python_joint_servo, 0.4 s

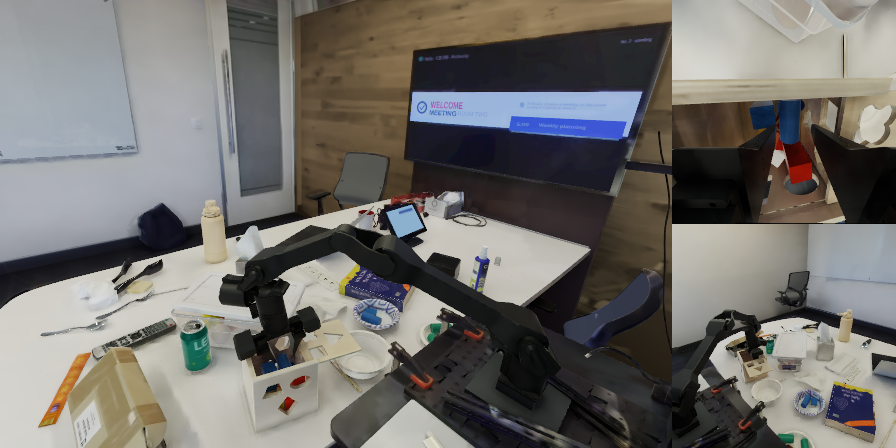R joints 31 157 128 -68 8 50, 423 225 105, -2 -18 -98, -32 -93 18, 40. Camera -87 566 659, 67 -65 -35, -68 -73 4
arm.servo_j([0.539, 2.742, 2.241, -1.185, 0.141, 0.878])
arm.gripper.move(0.040)

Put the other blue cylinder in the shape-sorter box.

arm.servo_j([0.539, 2.725, 2.236, -1.196, 0.140, 0.878])
arm.gripper.move(0.039)
